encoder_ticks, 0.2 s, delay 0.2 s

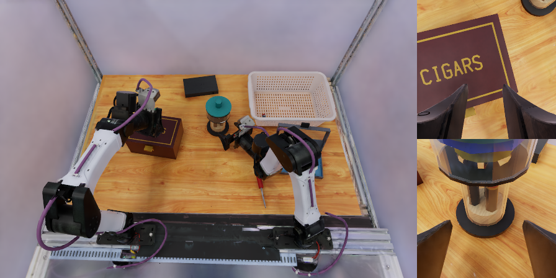R joints 27 126 39 86 -13 0, 417 -53 57, 77 64 -2, 64 -77 0, 84. L joints -8 77 61 -28 17 7, 349 212 179, 63 -38 -68, -41 -90 12, 42. Camera -167 0 976, 50 3 -86, 2 -100 -2
2351,3479,2488,3026,1899,2045,84,1961,2926,2739,1724,2241,2127,42

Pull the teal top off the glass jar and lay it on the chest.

2351,3479,2488,3026,1899,2045,85,1977,3028,2825,1848,2492,2217,48
